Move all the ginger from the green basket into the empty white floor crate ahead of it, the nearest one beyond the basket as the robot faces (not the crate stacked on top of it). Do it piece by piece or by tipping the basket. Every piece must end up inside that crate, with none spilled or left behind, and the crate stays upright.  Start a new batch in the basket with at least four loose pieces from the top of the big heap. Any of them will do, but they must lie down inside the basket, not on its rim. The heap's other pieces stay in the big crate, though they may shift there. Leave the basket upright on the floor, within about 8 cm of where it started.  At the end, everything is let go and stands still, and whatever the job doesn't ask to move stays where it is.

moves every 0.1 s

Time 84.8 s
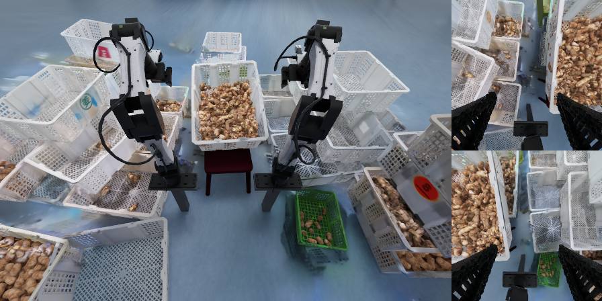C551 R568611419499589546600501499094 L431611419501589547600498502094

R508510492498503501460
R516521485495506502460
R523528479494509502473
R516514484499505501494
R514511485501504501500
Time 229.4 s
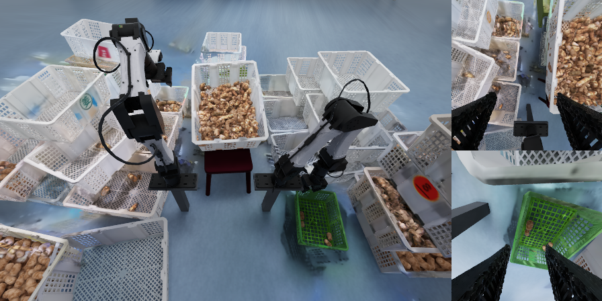C551 R603718354495599485599507509055 L431611419501589546600498502094

R512515474505501503500
R517519467506504503500
R515513474505503501500
R512515476504501501500
R509518474504502502500
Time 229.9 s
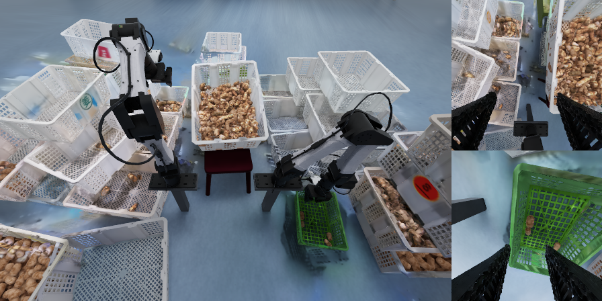C551 R606725343487599492599513501055 L431611419501589546600498502094

R509525468505504503500
R507518473504503501500
R505520476503502501500
R502523477503502502500
R502530474504503503500
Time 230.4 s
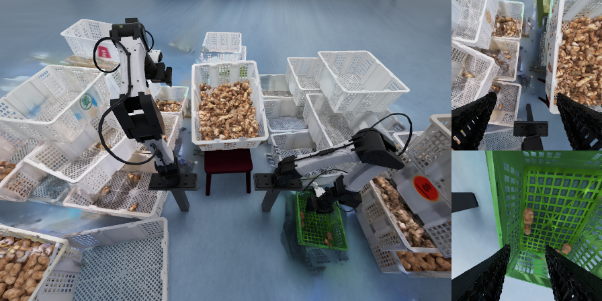C551 R608735333481598497598519493055 L431611419501589546600498502094

R500523477503503502500
R499520484502501500500
R498519490502499500500
R497520492
R498519492502499500500
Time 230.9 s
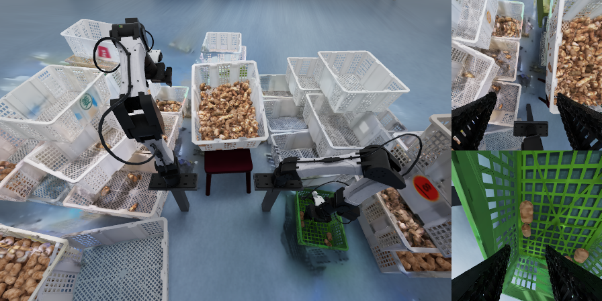C551 R607744328478598500597522489055 L431611419501589546600498502094

R499513492
R500511494
R499509496
R498509497
R497509497
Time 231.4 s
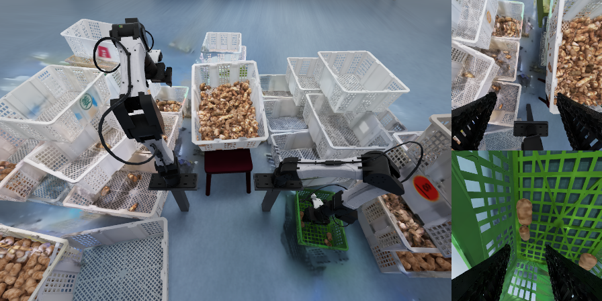C551 R606748327478598500597521489055 L431611419501589546600498502094

R498510497
R498509497
R498505497
R499502497
R499501497
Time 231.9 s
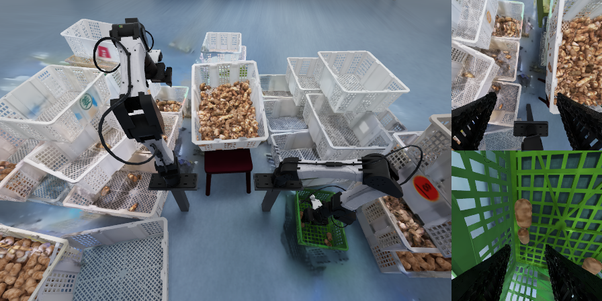C551 R606751327479598500597521489055 L431611419501589546600498502094

R499500497
R498500497
R498500498
hold
hold
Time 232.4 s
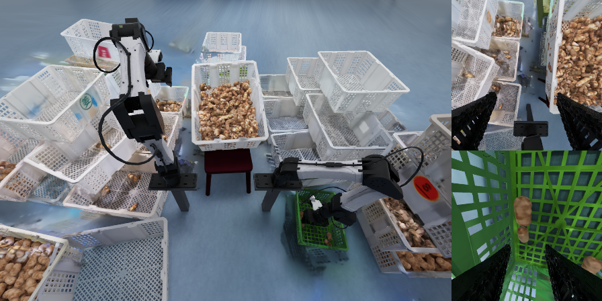C551 R606751326479598501597521490055 L431611419501589546600498502094

R498500501
R498500501
hold
R498500501
R498500501
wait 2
R497505500500499499482
R495510499500497498482
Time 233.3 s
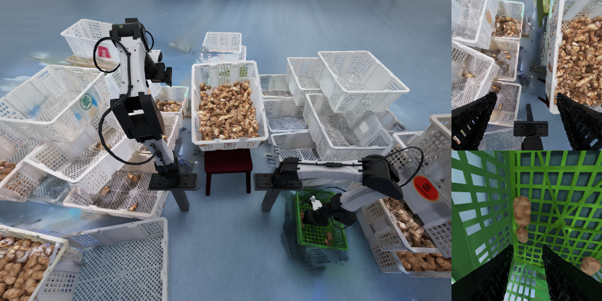C551 R607752326480598501598520491042 L431611419501589546600498502094

R498516498500497498490
R501518498
R506516497
R512514495
R511508496499499498500
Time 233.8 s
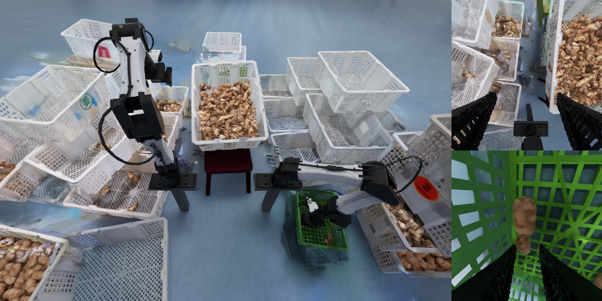C551 R605758326479598501598521492037 L431611419501589546600498502094

R504504499500500500500
R499503501
R497503502500501502500
R494504503501501503500
R494503504501501503500
R496502503
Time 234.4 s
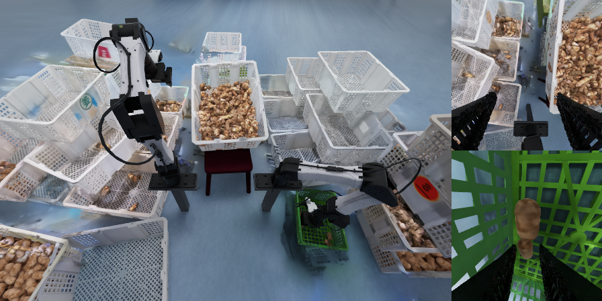C551 R603759327478598502597522492037 L431611419501589546600498502094

hold
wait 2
R500500501500501501495
R500500501500501501495
R499500501500501501492
R498499501500501502492
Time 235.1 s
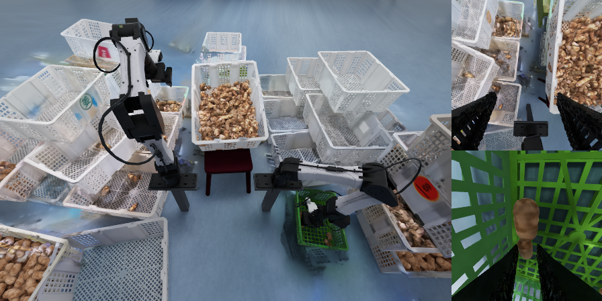C551 R604759327478598502597522492028 L431611419501589546600498502094

R498499501500501501492
R498499500500500501492
R499499500500500501492
R499499500500500501492
R499499500500500501495
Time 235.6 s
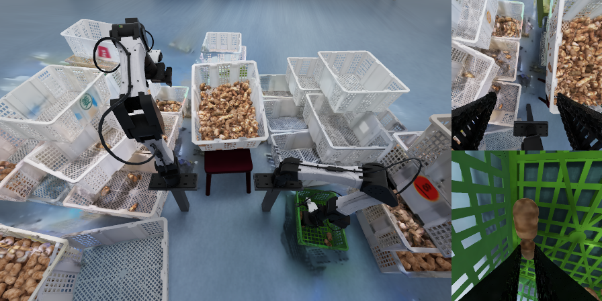C551 R604759327477597502597523491020 L431611419501589546600498502094

R498500500500500501495
R499500500500500500506
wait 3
R502489499
R505478499
R514456500500501498500
R521435501499503497500
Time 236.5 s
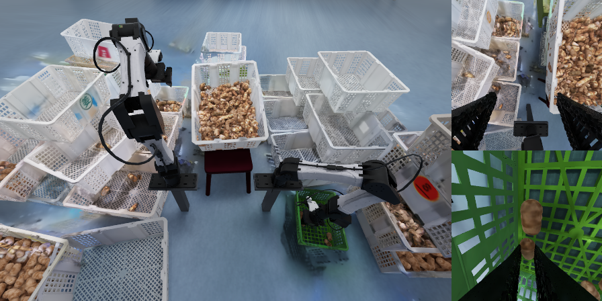C551 R604753327476597503597524490020 L431611419501589546600498502094

R527424508499505494500
R525423516500507493500
R515429531501509494500
R507433540502510495500
R502440550503511495500
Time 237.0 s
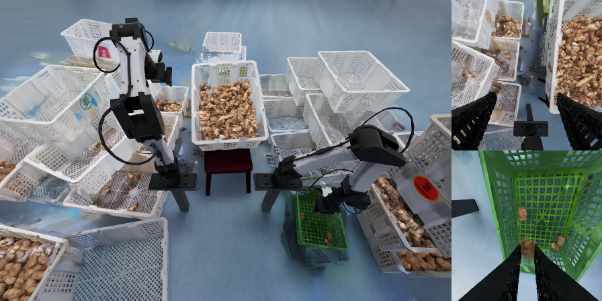C551 R612725334486599502598514484020 L431611419501589546600498502094

R501444555503511494500
R496457553503510495500
R491468549502509496500
R488476543502508496500
R491482531501507497500
